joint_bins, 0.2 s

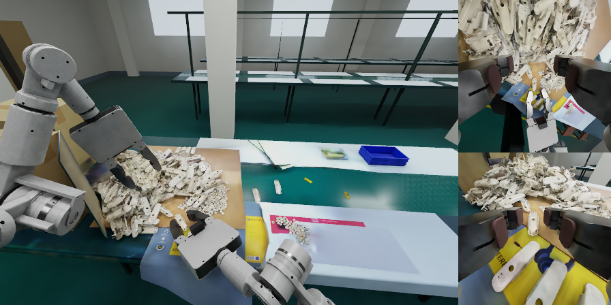R joints 121 -96 -136 -99 5 60 14, 522 181 39, 71 57 -40, 63 -78 0, 57. L joints -154 -84 111 -90 -42 128 -79, 627 332 172, 21 -20 -96, 57 -77 29, 101. Torso joints 172. Base. Camera 57 -1 662, 83 0 -55, 0 -100 0

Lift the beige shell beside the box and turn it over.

128 128 128 129 128 127 128 143 128 128 128 128 128 128 128 252 128 128 128 128
